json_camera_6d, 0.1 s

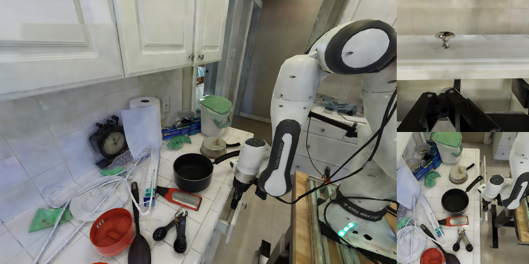R 175 330 753, -10 86 51, -46 41 -78, 62. Camera 585, 6 -86 -50
{"arm": {"position": [0.175, 0.330, 0.753], "rotation": [0.881, 0.310, -0.358, -0.463, 0.411, -0.785], "gripper": 0.062}}

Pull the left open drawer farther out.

{"arm": {"position": [0.201, 0.344, 0.750], "rotation": [0.879, 0.321, -0.353, -0.466, 0.422, -0.777], "gripper": 0.062}}
